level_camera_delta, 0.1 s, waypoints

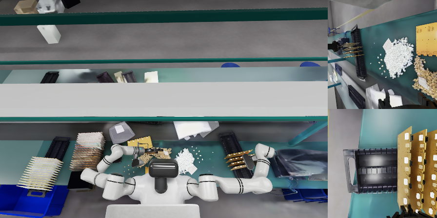R 627 1211 318, 24 97 5, -19 0 98, 7. L -69 1155 394, 78 60 18, -62 78 4, 63. Camera 1346, -2 83 55, 100 3 0

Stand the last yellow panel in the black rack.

R500512500500500500493 L499500500500500500501
